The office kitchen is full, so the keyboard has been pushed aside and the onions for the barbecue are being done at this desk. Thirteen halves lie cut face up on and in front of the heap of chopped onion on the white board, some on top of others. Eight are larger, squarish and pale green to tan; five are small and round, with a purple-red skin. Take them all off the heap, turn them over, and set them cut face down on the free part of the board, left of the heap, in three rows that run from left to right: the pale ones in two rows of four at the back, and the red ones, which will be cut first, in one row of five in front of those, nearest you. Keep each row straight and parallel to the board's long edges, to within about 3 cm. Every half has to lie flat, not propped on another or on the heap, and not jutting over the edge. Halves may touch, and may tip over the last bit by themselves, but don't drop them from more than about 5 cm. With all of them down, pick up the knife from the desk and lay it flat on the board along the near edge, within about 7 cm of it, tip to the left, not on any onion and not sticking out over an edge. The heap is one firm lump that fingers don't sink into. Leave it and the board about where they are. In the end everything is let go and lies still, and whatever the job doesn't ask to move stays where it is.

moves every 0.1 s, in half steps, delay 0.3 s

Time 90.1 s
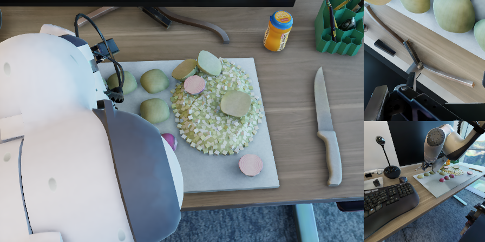C557 R469693413534560572426565481088e479584282

R608494502428456435500
R610496506425452439500
R614496513422450441500
R618498517417448445500
R619504524414448449500
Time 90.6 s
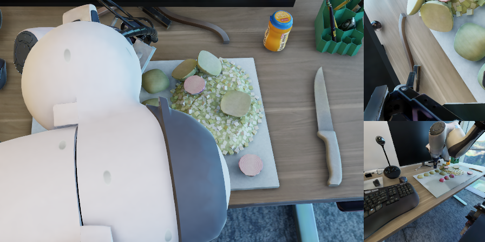C557 R491691412547569555466572440088e488583283

R614514528413448456500
R610524533414450462500
R588536534429458473500
R571544534443466484500
R539542530463480494500
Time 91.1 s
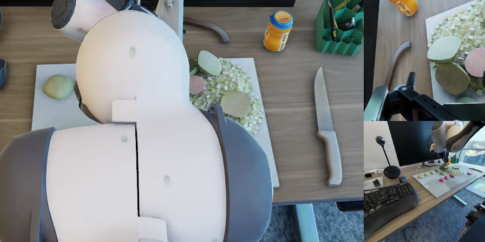C557 R516688412560572534510535407088e496587286

R515536526480488501500
R500526522489494505500
R495518518495498507500
R496514515495500509500
R498512514497500508500
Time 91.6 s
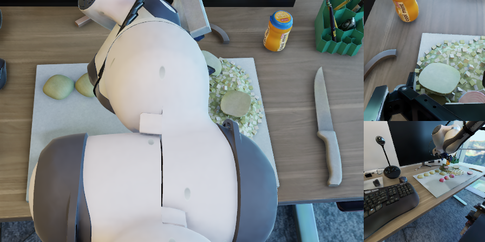C557 R525692414564572525526511404088e499596289

R499510516499500507500
R503504514
R502498513
R499496507
R497494504
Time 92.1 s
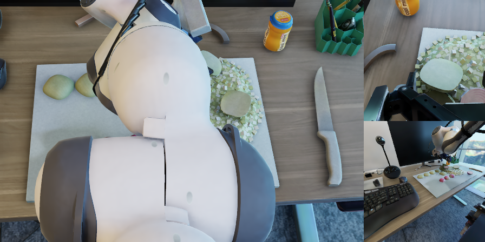C557 R524694415562575524526509404088e500599290

R497496499
R498498496
R500498496
R500498496
R500498496
